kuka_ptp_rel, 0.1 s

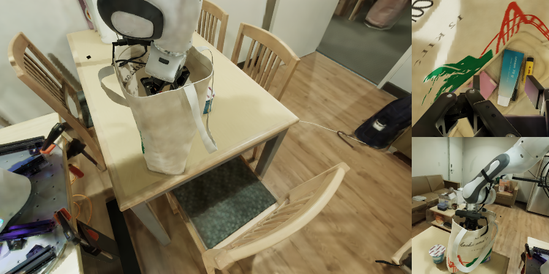R joints 20 14 -18 -132 34 132 61, 483 75 198, -13 34 -93, 99 12 -10, 56. Camera 358 -417 605, 31 54 -78, 87 -49 1

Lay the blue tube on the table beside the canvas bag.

PTP_REL {A1 -0.42, A2 1.43, A3 0.60, A4 0.29, A5 1.25, A6 1.00, A7 -2.12}
GRIP(56.5)
